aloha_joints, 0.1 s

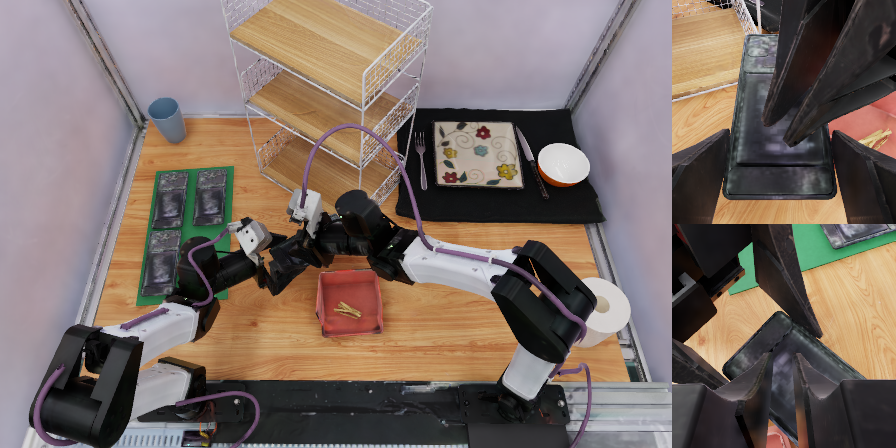R joints 51 99 60 16 -23 -8, 266 109 153, 24 90 -37, 96 -27 -2, 16. L joints -15 68 13 46 43 6, 264 118 134, 53 -84 -13, -85 -53 2, 75. Camera -162 5 971, 51 2 -86, 1 -100 -2
[-0.258, 1.190, 0.221, 0.797, 0.744, 0.107, 0.86, 0.882, 1.725, 1.041, 0.275, -0.397, -0.135, 0.18]

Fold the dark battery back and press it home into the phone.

[-0.258, 1.189, 0.216, 0.798, 0.746, 0.104, 0.40, 0.883, 1.724, 1.042, 0.279, -0.398, -0.139, 0.18]
